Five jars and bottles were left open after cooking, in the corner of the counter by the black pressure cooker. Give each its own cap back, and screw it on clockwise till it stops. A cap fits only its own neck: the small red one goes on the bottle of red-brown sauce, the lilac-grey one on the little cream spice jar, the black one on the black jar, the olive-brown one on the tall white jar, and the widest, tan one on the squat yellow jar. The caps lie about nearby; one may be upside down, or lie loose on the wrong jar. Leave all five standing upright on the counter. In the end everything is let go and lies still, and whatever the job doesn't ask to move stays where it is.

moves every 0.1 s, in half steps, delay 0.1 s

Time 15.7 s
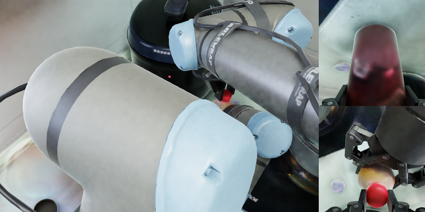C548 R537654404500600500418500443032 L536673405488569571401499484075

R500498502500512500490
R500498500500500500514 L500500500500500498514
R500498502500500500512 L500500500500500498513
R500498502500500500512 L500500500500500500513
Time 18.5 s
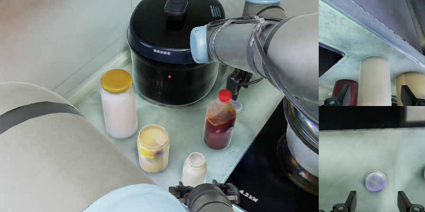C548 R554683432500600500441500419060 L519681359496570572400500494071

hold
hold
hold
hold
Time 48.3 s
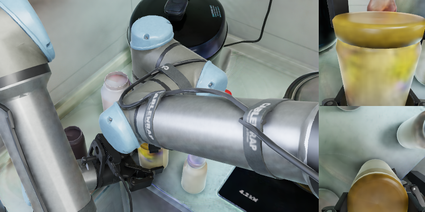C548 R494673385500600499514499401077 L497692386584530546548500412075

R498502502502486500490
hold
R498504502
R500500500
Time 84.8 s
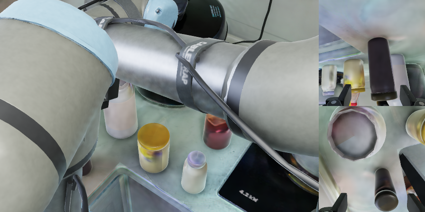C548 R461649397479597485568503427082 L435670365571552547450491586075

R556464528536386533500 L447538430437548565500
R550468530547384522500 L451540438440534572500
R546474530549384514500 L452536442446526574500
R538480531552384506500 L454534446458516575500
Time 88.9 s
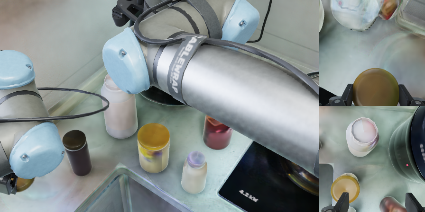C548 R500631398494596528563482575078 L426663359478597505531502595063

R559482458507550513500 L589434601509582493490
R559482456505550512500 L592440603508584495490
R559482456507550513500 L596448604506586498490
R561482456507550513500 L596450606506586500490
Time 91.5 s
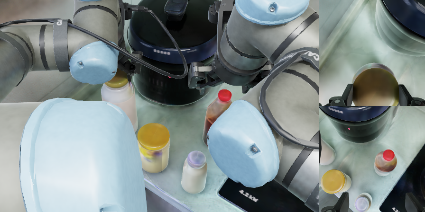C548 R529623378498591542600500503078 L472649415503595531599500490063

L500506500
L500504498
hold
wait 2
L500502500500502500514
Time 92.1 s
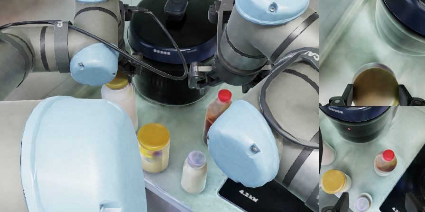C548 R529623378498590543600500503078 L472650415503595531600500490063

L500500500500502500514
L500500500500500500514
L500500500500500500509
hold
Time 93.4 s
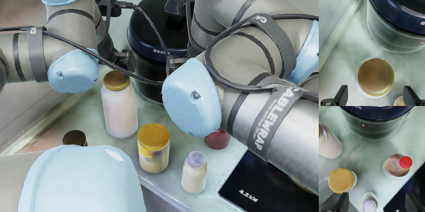C548 R514628388499596527598495520078 L469642409522588542595490471077

R397540568470468496500 L467546479550556472500
R392540570470466496500 L467548483550554472500
R384540570472466496500 L471550490548550474500
R382538569474464496500 L474550496548546470500
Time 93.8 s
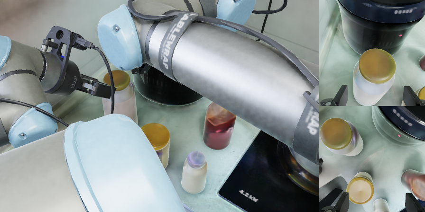C548 R497634399498599512592497538078 L464649406550569553580489440077

R389532566482466497500 L493550510546538469500
R395526560486466497500 L507548519544534469500
R418516546494474496500 L520540524536524475510
R437510533498478496500 L522530526530520480510
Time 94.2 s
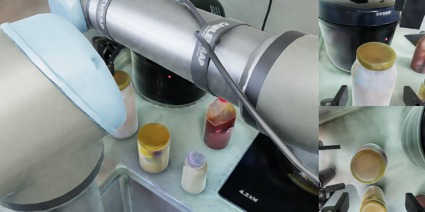C548 R477639411499600500582501557078 L463658407573541554561496421077

R469506516500488496500 L515514517515510489510
R487504507 L507506509506504496500
R500504498
hold
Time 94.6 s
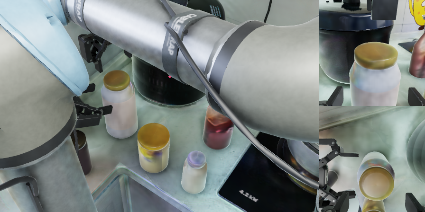C548 R472639415500600500578500563078 L465661410579531553556500417087

hold
hold
hold
hold
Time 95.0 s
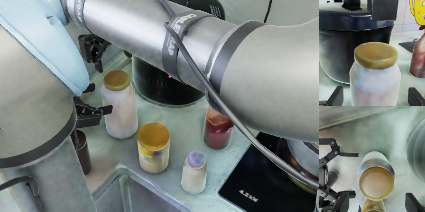C548 R472639414500600500578500563078 L465661410579531553556500417087

L513506509
L527510518
L540514523
L542514525
L537514521
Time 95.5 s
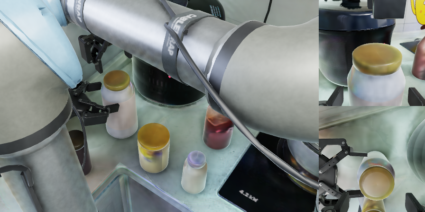C548 R472640414501600500578500563078 L471663414579531553556500417087

L527512516
L513506511
L510502507
L504500504500500500460
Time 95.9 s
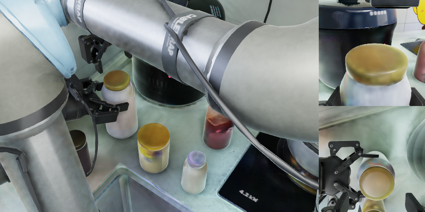C548 R472640414501600500578500563078 L474664416579531553556500417087

L502500502500500500460
L500500502500500500460
L500500500500500500460
L500500500500500500460
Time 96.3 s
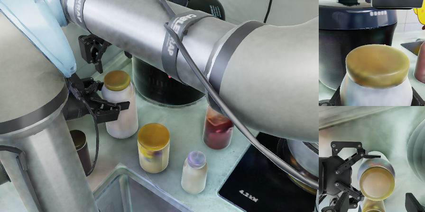C548 R472640414501600500578500563078 L475664416579531553556500417083

L500500500500500500460
R500518502
R502538502
R502554502
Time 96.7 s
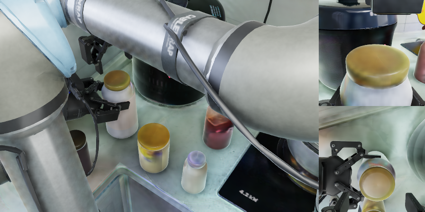C548 R472641414501600500578500563078 L475664416579531553556500417083

R502556502
R502546502
R502536502
R502520502
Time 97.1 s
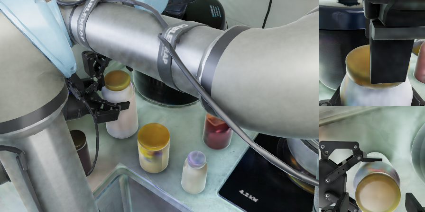C548 R472651414501600500578500563078 L475664416579531553556500417083

R502512502
R500504502502500502460
R500500502502500502460
R500498502500500500460
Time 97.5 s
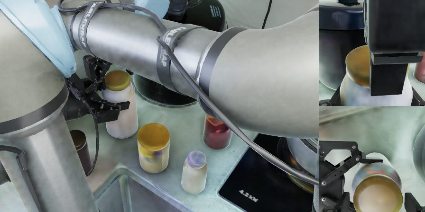C548 R472653414501600500578500563071 L475664416579531553556500417083

R500496500500500500460
R500496500500500500460
R500500500500500502460
hold
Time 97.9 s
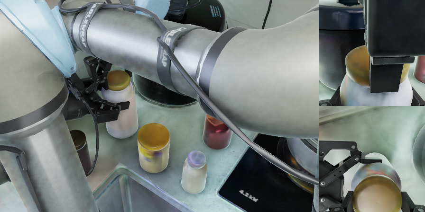C548 R472653414501600500578500563066 L475664416579531553556500417083

hold
hold
hold
R500498500500516500490
R500498500500532500490
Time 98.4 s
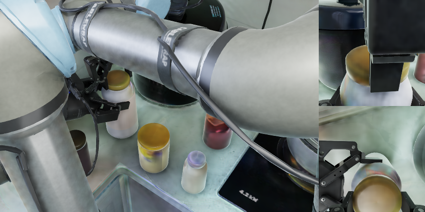C548 R472653414500600500578500563066 L475664416579531553556500417083

R500500500500546500490
R500502500502544500490
R500502500502544500490
R500502500500544500490
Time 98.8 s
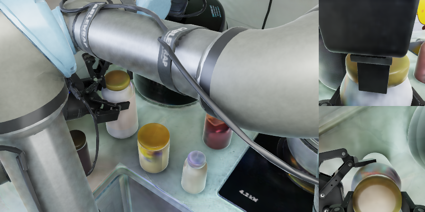C548 R472653414500600500591500541066 L475664416579531553556500417083

R500504500500544500490
R500506500500544500490
R500506500500544500490
R500506500500544500490
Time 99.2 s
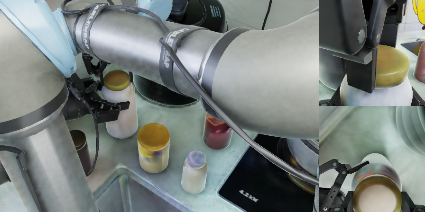C548 R472653414500600500599500510066 L475664416579531553556500417083

R500504500500544500490
R500504500500548498490
R498506500500566500490
R498506500500548500490
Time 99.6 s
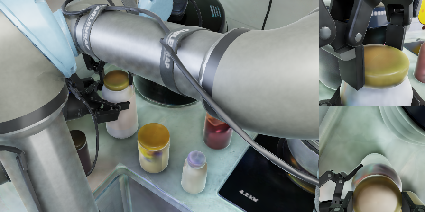C548 R472654414500600500600500495066 L475664416579531553556500417083

R498506500500578500490
R500506500500546500490
R498508500500564500490
R500506500500544498490
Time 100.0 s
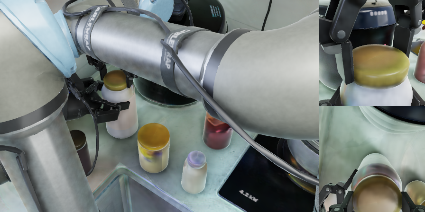C548 R472654414500600500593500464066 L475664416579531553556500417083

R498508502500568500490
R500506500500544500490
R500506500500544500490
R500500500500500500490
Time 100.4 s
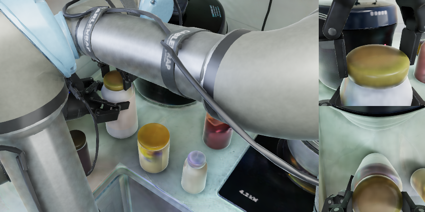C548 R472654415500600500577500436067 L475664416579531553556500417083

R500500500500500500490
R500498500
R500500500500514500490
R500500500500482500490
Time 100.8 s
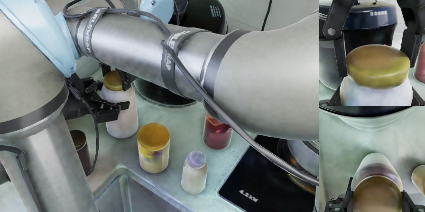C548 R472654415500600500574500433066 L475664416579531553556500417083

R500500500500464498490
R500502500500468498490
R500504500500486500490
R500504500
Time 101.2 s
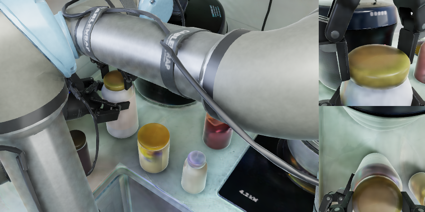C548 R472654414500600500584500445066 L475664416579531553556500417083

R500506500
R500500500
hold
R502498500
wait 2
R500500500500514500490
R500500500500528500490
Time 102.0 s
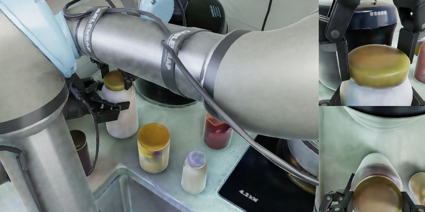C548 R472654414500600500584500445066 L475664416579531553556500417083

R500500500500542500490
R500498500500544500490
R500498500500546500490
R500500500500500500490
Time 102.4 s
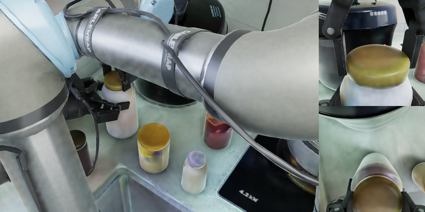C548 R472654414500600500568500427066 L475664416579531553556500417083

R500500500500500500490
R500500500500494500490
R500500500500514500490
hold
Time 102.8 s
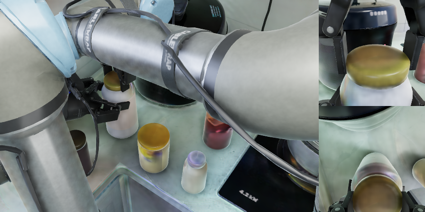C548 R472654414500600500565500424065 L475664416579531553556500417083

R500500500500500500514 L500500500500500500514
R500500500500500500513 L500500500500500500505
R500500500500500500513 L500500500500500500505
R500500500500500500508
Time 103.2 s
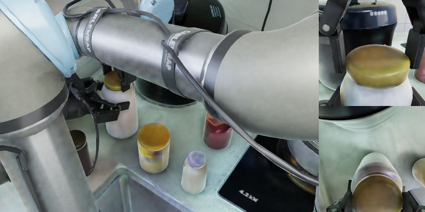C548 R472654414500600500565500424074 L475664416579531553556500417086

hold
hold
R500482500 L489496491
R502466500 L477492484
R500446500 L464484475
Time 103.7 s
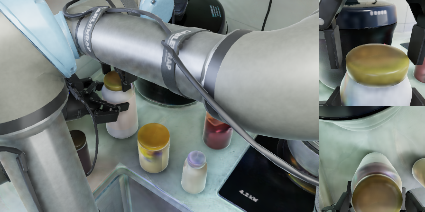C548 R472651414500600500565500424078 L473664415579531553556499417088

R500440500 L460482473
R500442502 L462482475
R502450500 L465486479
R502472500 L481492489
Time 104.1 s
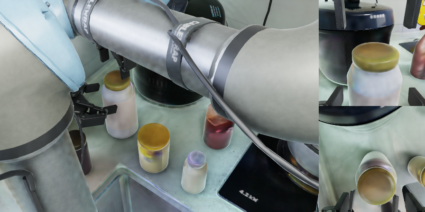C548 R472643414500600500565500424078 L467662411579531553556499417088

R502486500 L490494495
hold
hold
hold
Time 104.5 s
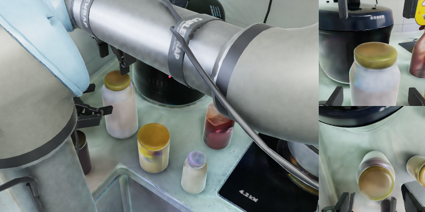C548 R472640414500600500565500424078 L465661410579531553556500417088

hold
hold
hold
hold
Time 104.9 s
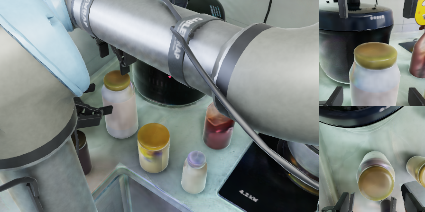C548 R472640414500600500565500424078 L465661410579531553556500417088

hold
hold
hold
hold
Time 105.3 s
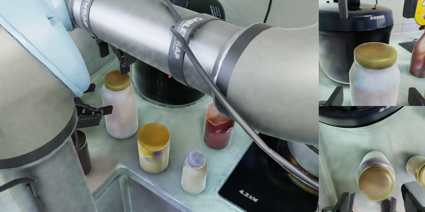C548 R472640414500600500565500424078 L465661410579531553556500417088

hold
hold
hold
hold
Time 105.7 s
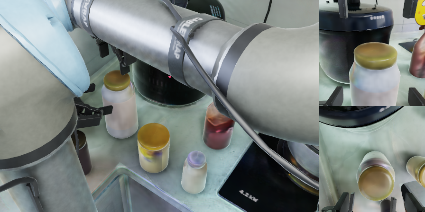C548 R472640414500600500565500424078 L465661410579531553556500417088

done
